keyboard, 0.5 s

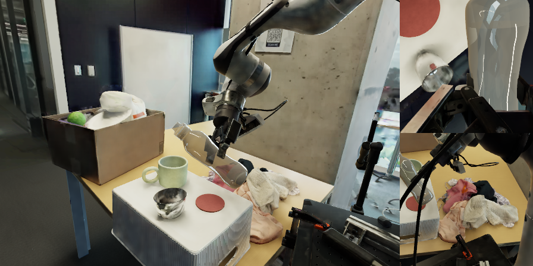R 55 244 554, -25 61 -76, 46 -61 -64, 52. Camera 557, 2 30 95, 100 -5 0

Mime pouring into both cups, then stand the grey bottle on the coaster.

> a2 f4 w18 k1 q1 j21 x39
